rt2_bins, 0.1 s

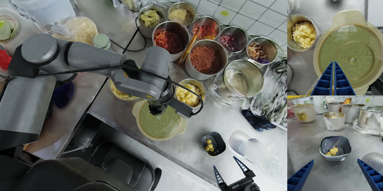R 279 -396 68, 57 74 -36, 79 -61 0, 100. L 351 -17 210, 1 -28 -96, -100 2 -2, 3. Camera 223 4 839, 20 11 -97, 49 -87 0

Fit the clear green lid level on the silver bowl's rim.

0 128 128 128 128 128 128 0 133 136 127 128 128 128 255
